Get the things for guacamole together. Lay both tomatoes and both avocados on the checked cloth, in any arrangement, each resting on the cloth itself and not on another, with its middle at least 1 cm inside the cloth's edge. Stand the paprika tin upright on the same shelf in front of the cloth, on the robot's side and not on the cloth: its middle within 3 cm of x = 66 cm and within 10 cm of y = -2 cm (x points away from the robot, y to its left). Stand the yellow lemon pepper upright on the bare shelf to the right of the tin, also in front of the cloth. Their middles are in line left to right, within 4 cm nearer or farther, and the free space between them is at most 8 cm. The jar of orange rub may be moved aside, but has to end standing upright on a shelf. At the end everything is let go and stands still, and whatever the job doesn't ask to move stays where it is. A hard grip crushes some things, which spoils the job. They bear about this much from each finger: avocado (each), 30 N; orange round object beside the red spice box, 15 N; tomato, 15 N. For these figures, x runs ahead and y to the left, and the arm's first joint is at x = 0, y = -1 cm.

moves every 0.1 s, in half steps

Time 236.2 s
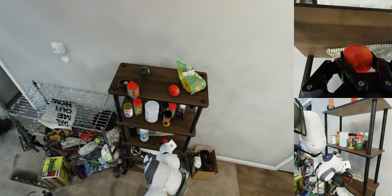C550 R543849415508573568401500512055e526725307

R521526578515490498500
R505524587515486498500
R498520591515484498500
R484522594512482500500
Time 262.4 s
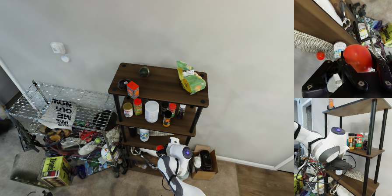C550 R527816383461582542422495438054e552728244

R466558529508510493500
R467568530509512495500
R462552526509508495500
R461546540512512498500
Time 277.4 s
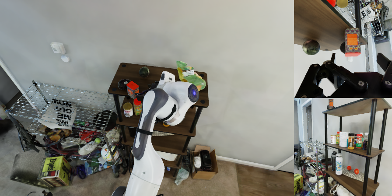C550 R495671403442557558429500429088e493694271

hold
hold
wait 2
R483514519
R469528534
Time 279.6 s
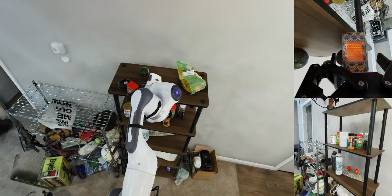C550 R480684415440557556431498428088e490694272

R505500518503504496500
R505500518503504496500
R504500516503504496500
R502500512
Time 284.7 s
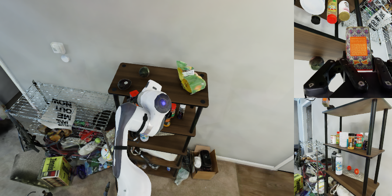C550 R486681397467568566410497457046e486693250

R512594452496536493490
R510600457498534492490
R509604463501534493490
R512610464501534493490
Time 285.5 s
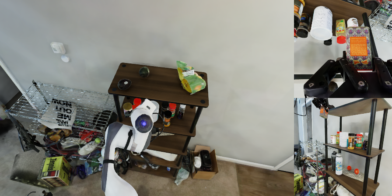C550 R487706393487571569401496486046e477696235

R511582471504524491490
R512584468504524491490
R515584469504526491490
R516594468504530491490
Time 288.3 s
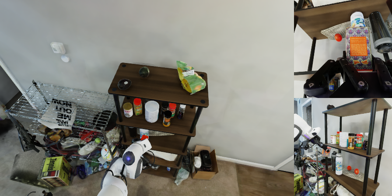C550 R499788388522572565406498535046e463696247

R514568497504492491490
R512572500503488494490
R511574503502486495490
R513584507502482495490
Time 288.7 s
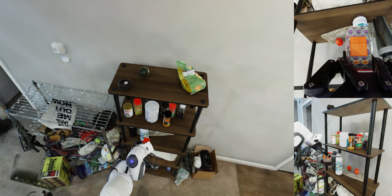C550 R502799388521572566406497534046e468695259

R509568504501482493490
R509572508497476495490
R505576513494470494490
R506582522494466494490
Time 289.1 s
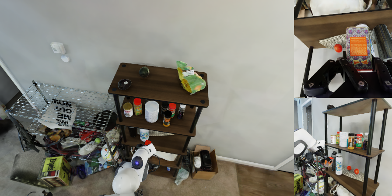C550 R505811389517575564404498527046e478695270

R503562521497470495490
R502566529496466497490
R501570534495462496490
R503572535495458496490
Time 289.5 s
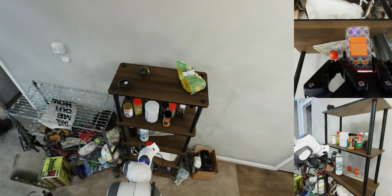C550 R507822392508578562401498516046e492697281

R504578544500456496490
R505582550506456494490
R504584555509456495490
R494566542510464497490
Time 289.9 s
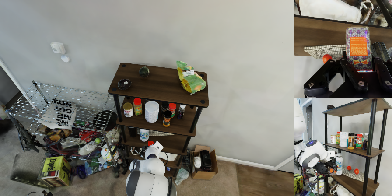C550 R511833398498579562400498500046e509705291

R492564548515464498490
R494562554521464497490
R495566560526462497490
R497568564530462499490
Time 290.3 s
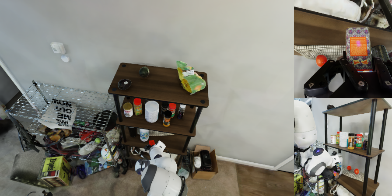C550 R513842406489574566401497487046e524717298

R494564563531466501490
R491554558531470501490
R485540547528474500490e591618511
R473528542525476500490e569600505
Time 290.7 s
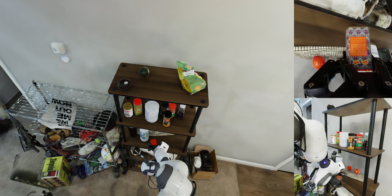C550 R517852413481567572403497477046e540734301

R465516536522480499490
R460508531520482498490
R459504525517484497490
R458500519514484497490
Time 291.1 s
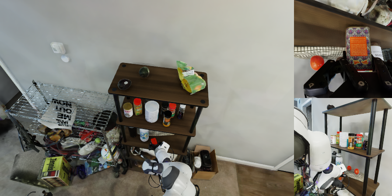C550 R518855418478563575403496474046e546744302

R459500516514484497490e521542497
R459500514513484495490e522542494
R460502511513484495490
R461504504509486495490
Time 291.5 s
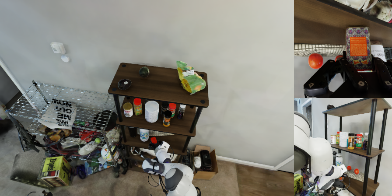C550 R517856420476559577404497472046e549749301

R461502499507486496490
R460498497504488495490
R459498493503486494490
R458498491502486495490
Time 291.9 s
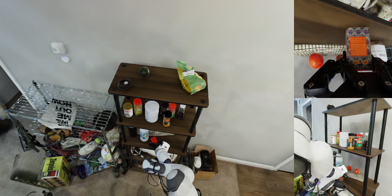C550 R517856421476558578404497472046e550752300

R458498491502486495490
R460498490502488495490
R471498489500492496490
R482498492
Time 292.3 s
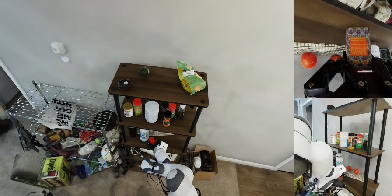C550 R513857421473557577405499467046e550752301

R493496492
R501496493
R503496494
R506496494
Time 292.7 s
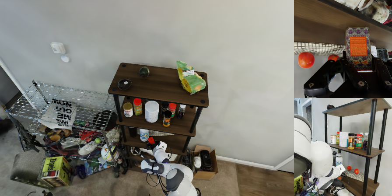C550 R512857420472558577406499466046e550752301

R508496498
R506496499
R505496502
hold
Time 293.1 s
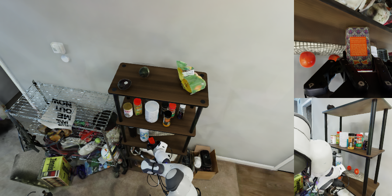C550 R513856420473558577406501466046e550751301

hold
hold
hold
hold
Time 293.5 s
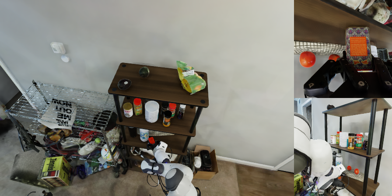C550 R512856420473558577406500467046e549750301

hold
hold
hold
R501502502501500502524
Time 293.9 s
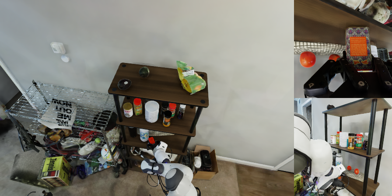C550 R512856420473558577406500467046e549750301

R499502503501500502524
R510484481500500500523
R518470458500500500514
R526452428492508498500
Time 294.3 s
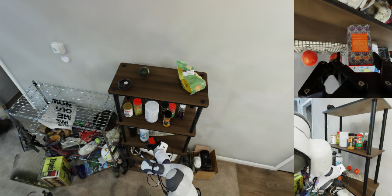C550 R514854419474557578405500469069e549748300

R527436402484514495500
R520434392474524494508e426336462
R511436393466530492507e386318472
R500436394461536492505
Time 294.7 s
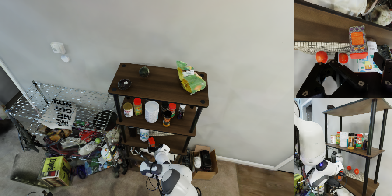C550 R519847407485565574402498482077e542731295

R495434397461538492500
R489426398464542493500
R486420398465544495500
R477406403476546498500
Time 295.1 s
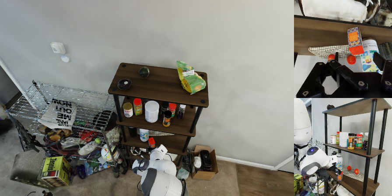C550 R518835397501574567400498505076e518710292

R471392408483548498500
R462384420499546494512
R456380430508544491512
R453376441514536488509
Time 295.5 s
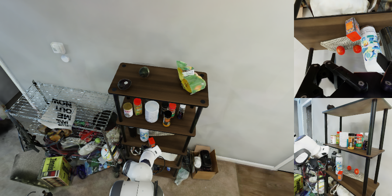C550 R512816390517572568404496527088e489697279

R448368453515528487500
R452362460511520487500
R458356466508512489500
R463352470502506492500
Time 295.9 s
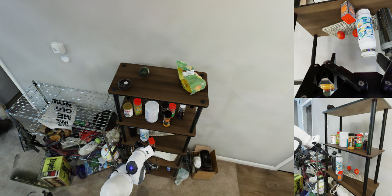C550 R503794388526563573406498535088e465696258

R464354472499502494500
R464360477497500495500
R463364484495498496500
R464366493494496497500
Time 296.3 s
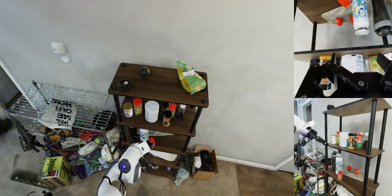C550 R498769386527559576407498536088e457701235

R465370499492494498500
R469370506491494496500
R472372511491492496500
R478374517490490494500
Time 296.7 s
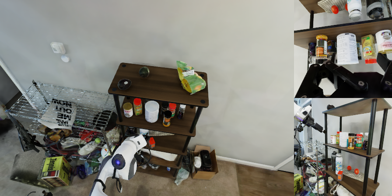C550 R493745385526556579406495535088e455706223

R481376522487490493500
R483376528486488492500
R485376531486488492500
R487376535486490492500
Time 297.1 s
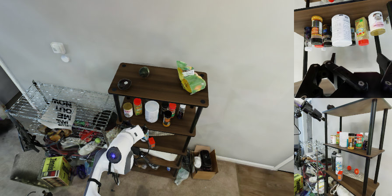C550 R489721387524554581405495532088e455707222

R489376538486490492500
R493376545486490492500
R497376552486490492500
R506382572486490492500
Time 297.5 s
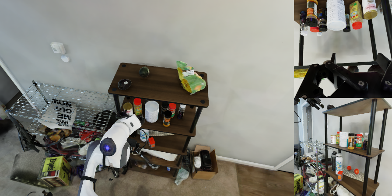C550 R485697388522551583404495528088e457705225

R514388593486488492500
R524422613486488492500
R532452626484488493500
R536474633484488493500
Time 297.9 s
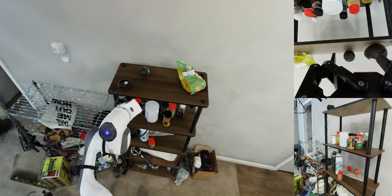C550 R485681397519550584403495525088e461699235

R531496611484490493500
R532504610484490493500
R532508610486490492500
R536508617487488493500
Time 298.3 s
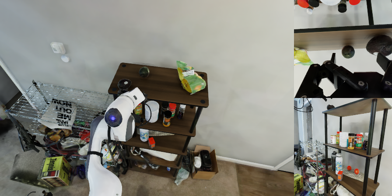C550 R488677410517550585403496522088e467695247

R535512602487490493500
R537512607488490495500
R538510609490490494500
R538510609490488494500
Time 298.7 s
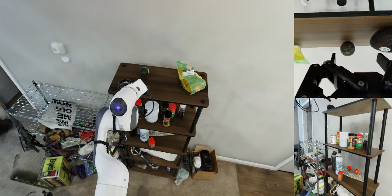C550 R490675421516550585402498519088e473694258

R540512604489490497500
R536516581489492497500
R536518572489494497500
R533520562490494499500
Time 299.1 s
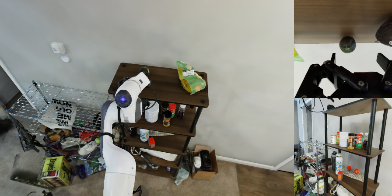C550 R492673430514549586401499516088e479694267

R531522556488494500500
R532524553488496500500
R534526548488496500500
R533526546488498500500
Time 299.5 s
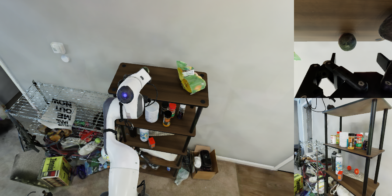C550 R492672434512549586401499514088e482695272

R533528543488498500500
R532528544488498500500
R532530541489498501500
R531532535489498501500
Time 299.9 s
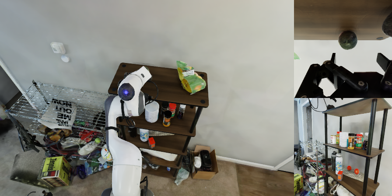C550 R493671437512549586401499514088e484695276

R530534529489498501500
R527534524488498500500
R526534522490498499500
R525536520490498499500
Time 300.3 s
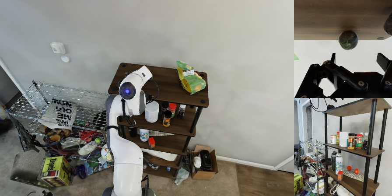C550 R494672438512550586401499514088e485696277

R525532520490498499500
R520522516493498499500
R512510509
R502502503
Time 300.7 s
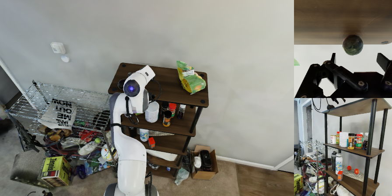C550 R497675441511553584401499514088e487697280

R496498497
R494498494
R497500495
R500502496
